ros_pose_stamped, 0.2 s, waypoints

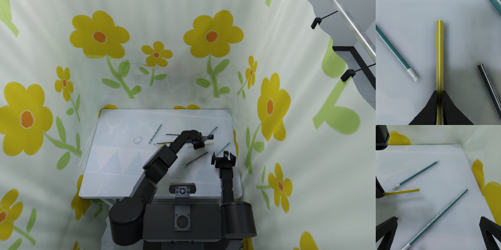R 439 -238 73, 93 -1 -37, -1 -100 -1, 99. L 528 -112 31, 16 -33 -93, -98 -14 -12, 6. Camera -105 -10 1269, 54 -1 -84, 0 -100 1
right_pose: {position: {x: 0.4393, y: -0.2382, z: 0.0735}, orientation: {x: 0.827, y: -0.008, z: 0.562, w: 0.001}}
right_gripper: {position: 0.0989}
left_pose: {position: {x: 0.5277, y: -0.1123, z: 0.0313}, orientation: {x: 0.736, y: -0.650, z: 0.174, w: 0.073}}
left_gripper: {position: 0.0061}

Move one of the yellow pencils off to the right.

right_pose: {position: {x: 0.4403, y: -0.2382, z: 0.0757}, orientation: {x: 0.827, y: -0.008, z: 0.562, w: 0.001}}
left_pose: {position: {x: 0.5350, y: -0.1249, z: 0.0413}, orientation: {x: 0.704, y: -0.684, z: 0.184, w: 0.063}}
left_gripper: {position: 0.0000}
